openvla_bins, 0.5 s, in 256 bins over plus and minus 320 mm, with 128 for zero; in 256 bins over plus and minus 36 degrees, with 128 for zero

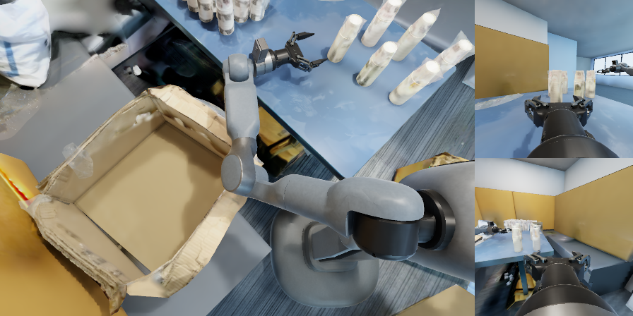R 908 -139 716, -40 -78 49, 91 -41 10, 103. L 279 -372 856, 94 -31 13, 33 90 -27, 103. Camera 1091, 0 -28 -96

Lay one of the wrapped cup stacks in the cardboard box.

128 128 128 128 128 128 255 140 125 131 129 129 128 240
